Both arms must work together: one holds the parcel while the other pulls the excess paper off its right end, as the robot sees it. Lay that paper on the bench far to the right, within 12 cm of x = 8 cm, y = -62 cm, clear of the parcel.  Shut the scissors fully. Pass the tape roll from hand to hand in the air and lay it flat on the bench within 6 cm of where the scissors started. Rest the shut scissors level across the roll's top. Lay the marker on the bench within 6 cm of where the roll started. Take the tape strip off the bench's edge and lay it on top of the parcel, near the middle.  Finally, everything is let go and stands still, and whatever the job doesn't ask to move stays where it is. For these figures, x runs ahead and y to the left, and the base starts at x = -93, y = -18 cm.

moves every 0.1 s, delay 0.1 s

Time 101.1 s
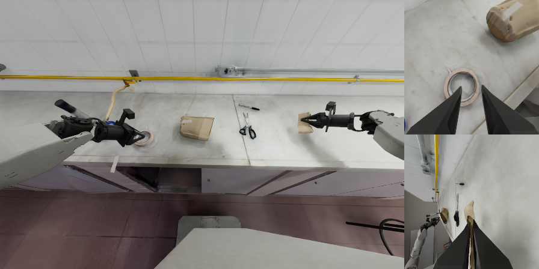C553 R632612353429549551554584495004e672571218 L428612331541577549576501435039e353553210 E500552

R504498500 L504497500
R503503498 L504497500
R504504498 L504497500
R503503499 L503498500
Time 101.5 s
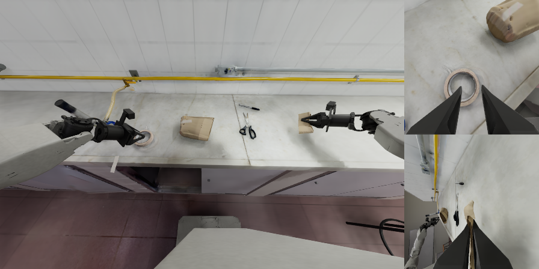C553 R633611354430549552555584495004e672570218 L428612331541577549576501435039e353553210 E500552

R502502499 L502498500
L502499500
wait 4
R500509500 L506508500
R500517500 L513516501
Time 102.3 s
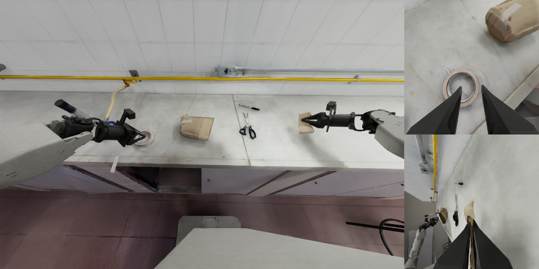C553 R633612354431550552556583495004e672571218 L429612331542576549576500435039e354553211 E500552

R500519500 L514523501
R498518500 L511528499
R498515500e499503502 L504525500
R499511501e500499503 L501520500
